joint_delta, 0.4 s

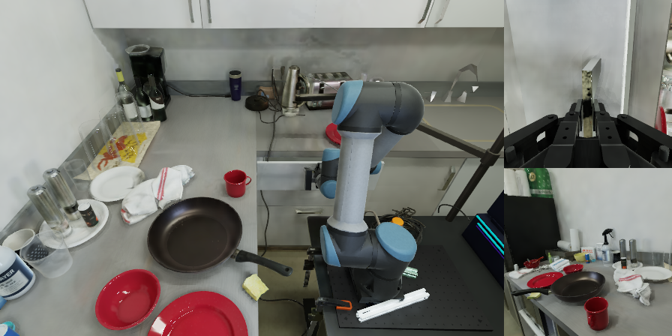R joints -274 -64 126 -36 87 88, 110 -559 -75, -1 -90 -43, 0 -43 90, 11. Camera 408 510 801, 2 -78 -62, -100 -2 0

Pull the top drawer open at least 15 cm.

R493472556472492497489
